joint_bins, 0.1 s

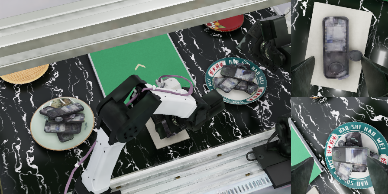R joints 3 52 36 -25 15 50, 280 -307 156, 75 -22 -63, -59 -66 -46, 86. L joints -74 113 69 -43 -48 -85, 199 -1 36, 72 16 -67, 23 -97 1, 79. Camera -522 323 1198, 57 -20 -80, -33 -94 0

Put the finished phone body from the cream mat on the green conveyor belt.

128 128 128 128 128 128 254 128 128 128 127 128 128 228
